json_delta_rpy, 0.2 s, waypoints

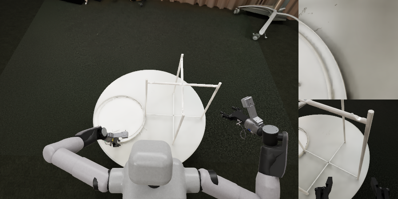R 364 -423 482, 75 33 -58, 40 -92 -1, 70. L 320 260 20, 5 -33 -94, -100 -6 -3, 26. Camera -93 19 1376, 51 0 -86, 0 -100 0

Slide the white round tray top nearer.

{"left": {"position": {"x": -46.9, "y": -8.0, "z": 0.0}, "rotation": {"roll": -0.3, "pitch": 1.1, "yaw": -0.2}}}
